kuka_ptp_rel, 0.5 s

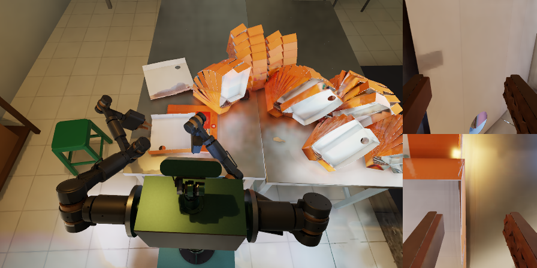R joints 151 -137 68 56 2 -117 -43, 406 27 104, -2 14 -99, -100 -9 0, 30. L joints -147 -109 46 -74 -4 121 9, 542 307 76, 6 -74 -67, 5 -67 74, 36. Camera -153 -34 1195, 51 2 -86, 4 -100 0

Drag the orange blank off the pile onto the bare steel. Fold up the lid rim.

R: PTP_REL {A1 -0.12, A2 0.16, A3 0.14, A4 -1.14, A5 -0.27, A6 1.36, A7 -0.33}
R: GRIP(29.8)
L: PTP_REL {A1 0.92, A2 0.39, A3 0.01, A4 0.96, A5 -0.37, A6 -1.30, A7 0.82}
